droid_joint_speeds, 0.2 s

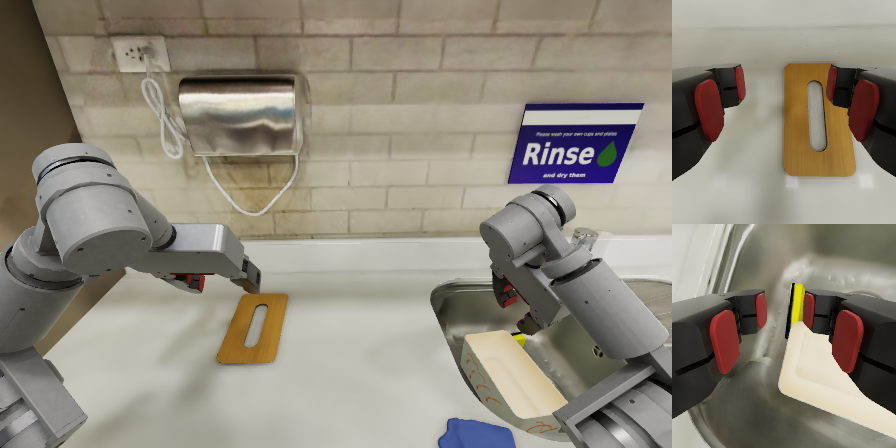R joints 164 -96 58 62 1 -114 -85, 736 -460 -9, 43 -33 -84, -89 -32 -33, 55. L joints -152 -96 139 -105 -15 123 -55, 711 238 112, 64 -1 -77, -6 -100 -4, 106. Torso joints 492. Base. Camera 124 -1 547, 90 -1 -44, -2 -100 -1

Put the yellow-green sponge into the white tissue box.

[0.04, 0.07, 0.13, -0.04, 0.09, 0.00, -0.02, 0.51, 0.00, 0.00, 0.00, 0.00, 0.00, 0.00, 0.00, 0.00, 0.000, 0.000, 0.000, 0.00]
